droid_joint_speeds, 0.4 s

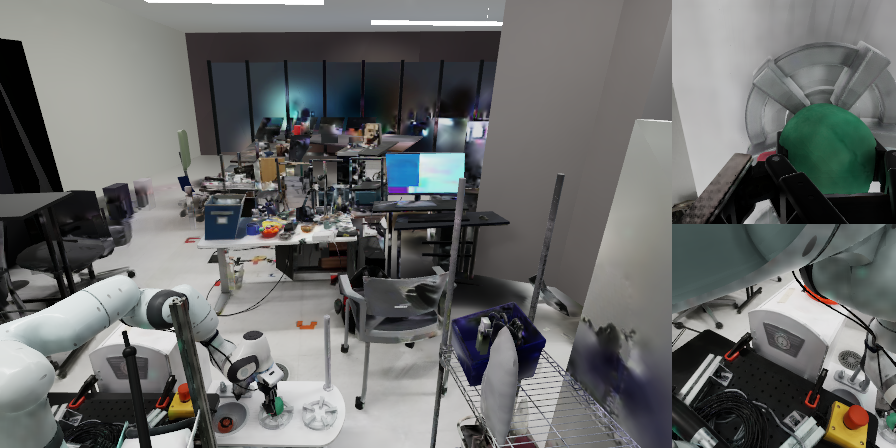R joints -23 84 -15 -77 22 164 40, 505 -410 -336, 1 -17 -99, 100 9 0, 55. Camera -531 -693 799, 94 4 -34, 5 -100 0

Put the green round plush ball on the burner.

[0.00, -0.02, 0.01, -0.02, -0.01, 0.01, -0.02, 0.00]
